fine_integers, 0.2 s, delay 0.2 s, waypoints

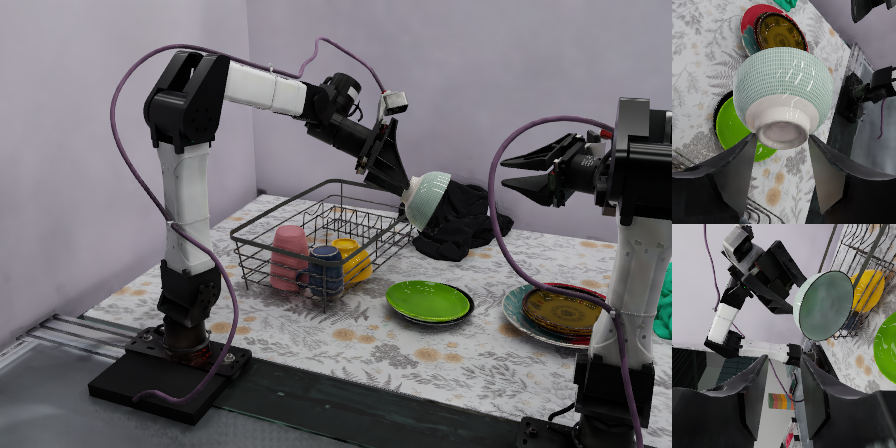R 313 -128 276, 34 94 -2, 20 -9 -97, 32. L 325 54 227, 15 -91 -39, -75 -36 55, 50. Camera -684 -224 579, 86 35 -38, 37 -93 0
31307,-12849,27645,-16038,957,-4431,3166,32454,5418,22750,18975,-7666,7032,4966

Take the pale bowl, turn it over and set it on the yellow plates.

32161,-10767,28006,-15476,894,-4418,3190,32438,2312,24665,16283,-7814,8107,600
